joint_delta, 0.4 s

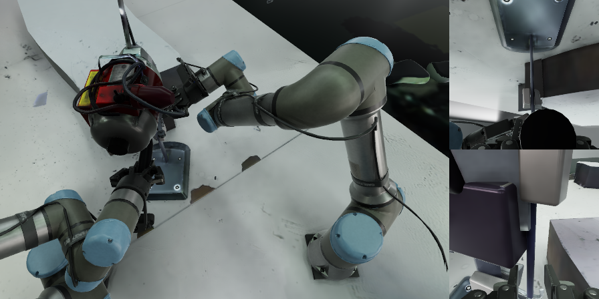R joints -47 -122 -100 -9 148 -46, 442 150 220, -32 86 -39, 94 34 0, 29. L joints -144 -55 -154 -17 134 144, 216 168 258, 84 0 -54, -1 100 0, 38. Camera -177 -43 925, 55 -2 -84, -5 -100 -1

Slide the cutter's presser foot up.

R483516493470510475499 L500500500500500500491
